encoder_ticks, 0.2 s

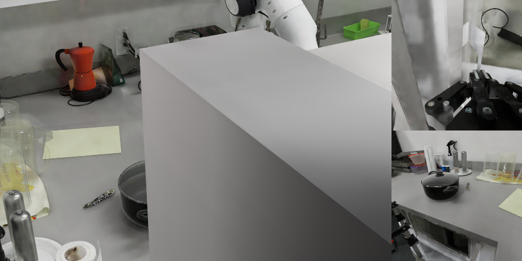R joints -52 43 -19 -136 128 154 146, 90 -397 -71, 24 -22 -95, -34 89 -29, 8. Camera 570 1456 1025, -11 -87 -48, -99 13 0
1461,2534,1827,501,3507,3801,3712,8

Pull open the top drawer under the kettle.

1460,2533,1826,503,3507,3799,3711,23
